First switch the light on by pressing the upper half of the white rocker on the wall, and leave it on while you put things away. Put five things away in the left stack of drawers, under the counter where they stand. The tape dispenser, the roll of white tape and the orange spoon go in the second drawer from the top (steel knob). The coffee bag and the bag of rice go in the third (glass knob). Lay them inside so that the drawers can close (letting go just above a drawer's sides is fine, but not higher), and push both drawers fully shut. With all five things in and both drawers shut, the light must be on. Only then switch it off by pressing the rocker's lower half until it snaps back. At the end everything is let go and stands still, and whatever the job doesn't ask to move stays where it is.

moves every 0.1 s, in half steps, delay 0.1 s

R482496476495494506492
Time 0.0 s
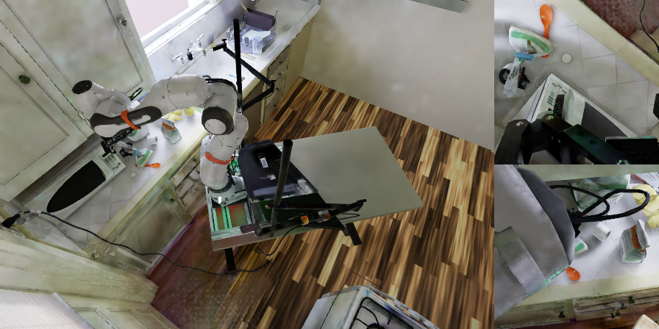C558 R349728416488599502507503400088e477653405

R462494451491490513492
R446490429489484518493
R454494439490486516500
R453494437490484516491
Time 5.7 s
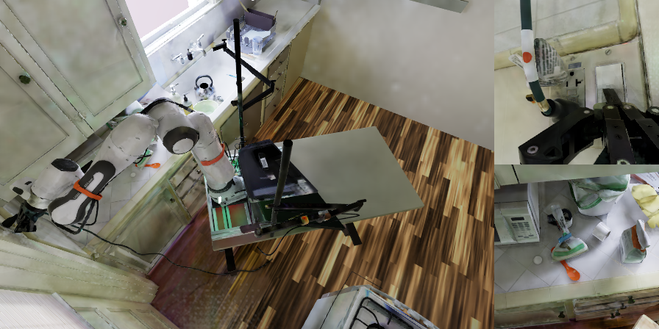C558 R294717314431557456553500415001e436656385

R488494487
R488494487
R510488505
R533484525
R556478545
R558480547
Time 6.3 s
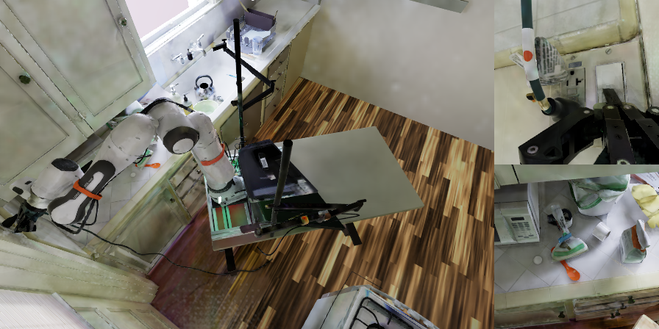C558 R294716314431557456554500416001e438656387

R576508550509496495514
R588536546520492490500
R588554542524490488500
R590572539529490485496
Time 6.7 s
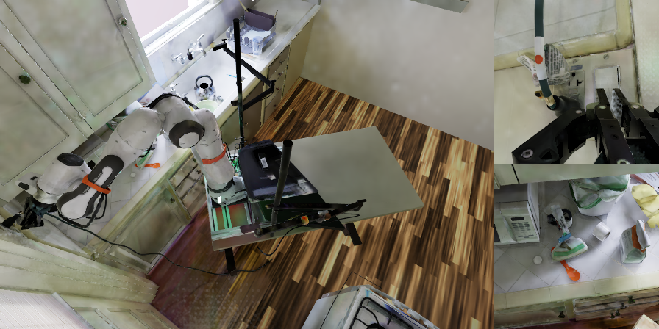C558 R301718318433561458556505417015e442654390

R590578539533490484494
R583574537533492484500
R579576540533492486500
R576578543536494487500
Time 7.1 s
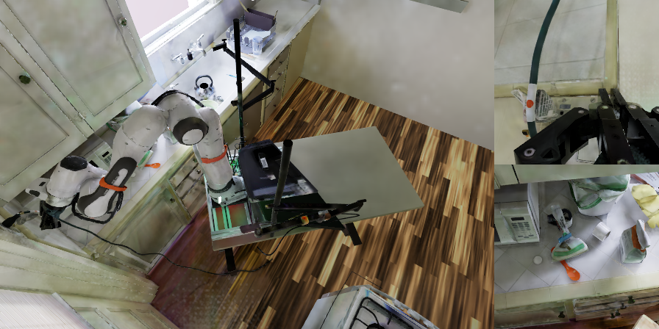C558 R310729321440571464562514423008e445653393

R572572543534496487500
R570574543536496489508
R569576546537496491508
R564570545535498491506
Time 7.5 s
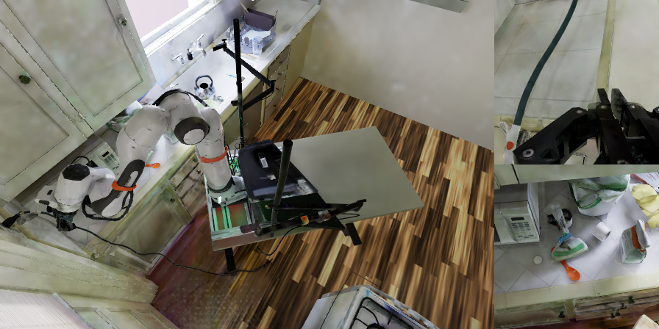C558 R317741324445580475566523429017e446653393

R563574548535498491500
R560578551537498493500
R555576550536496493500
R553580550536496493508
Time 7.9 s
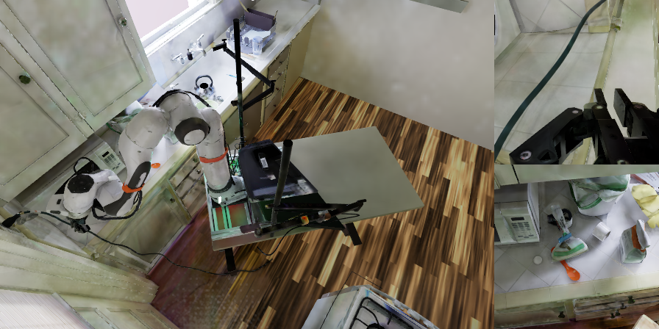C558 R324752328449585488570533436017e446653392

R549586550536496493508
R547586550536496495506
R545588549536494495500
R545590551536494493500
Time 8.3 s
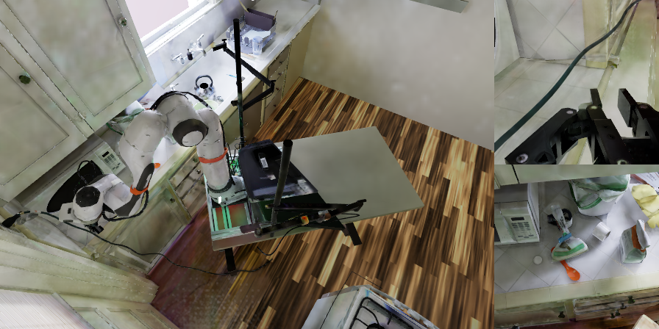C558 R329765332453588502574540446025e443654390

R543590552534492494500
R535566544526496496500
R533564544524494497508
R534566548526494496508
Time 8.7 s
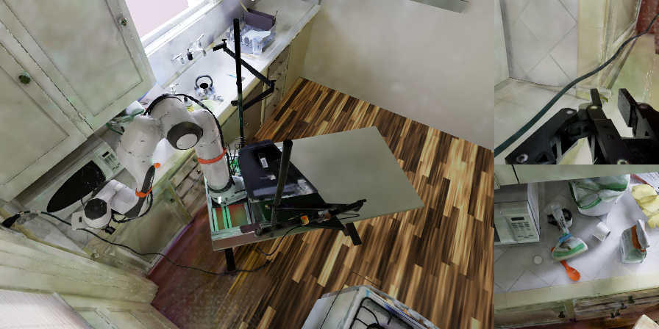C558 R334777337456589512578544455026e439655388

R537576553529492497506
R533562546524494497500
R535566546522492497500
R534566548524490497500
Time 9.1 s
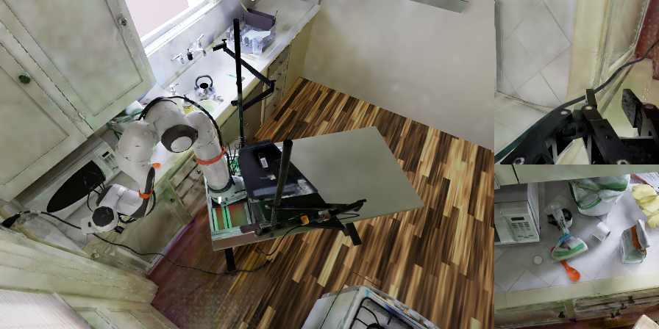C558 R337787342458589520581546465033e434657386

R537574553526490496500
R533560544520492496500
R535562544520492496507
R534564548520490496507
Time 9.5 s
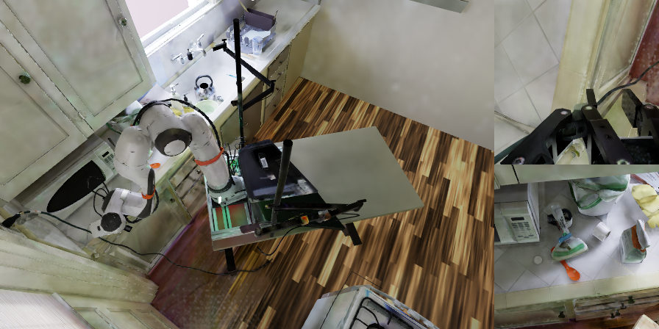C558 R341798346460588527585546475034e428659385

R536572556522488495505
R532558549518490497500
R532560551518490497500
R533562553517490495500
